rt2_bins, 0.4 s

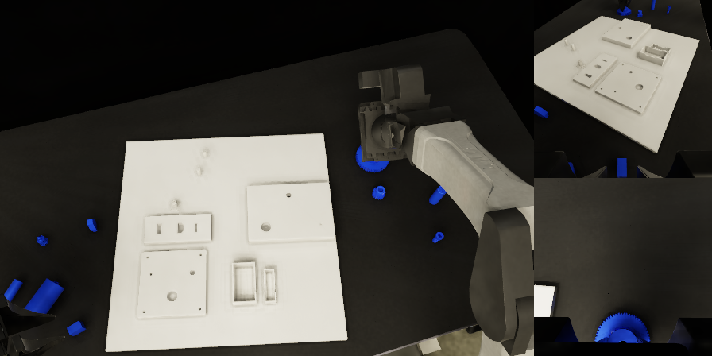R 488 -316 24, 53 -10 -84, -18 -98 0, 30. L 330 275 68, 24 -83 -50, -96 -28 0, 32. Camera 146 -5 777, 42 -12 -90, -29 -96 0

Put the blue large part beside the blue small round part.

0 128 127 128 128 128 128 202 128 128 128 128 128 128 145
